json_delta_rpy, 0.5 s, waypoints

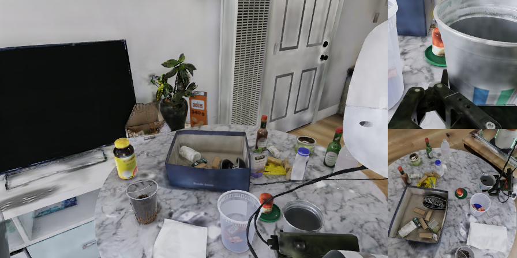R 378 137 68, 59 -75 -31, -77 -63 6, 77. Camera 262 617 595, 64 -62 -45, -70 -71 -2

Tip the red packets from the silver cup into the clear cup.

{"arm": {"position": {"x": 0.0, "y": 1.3, "z": -29.6}, "rotation": {"roll": 3.4, "pitch": -1.7, "yaw": 0.2}, "grip": 0.86}}
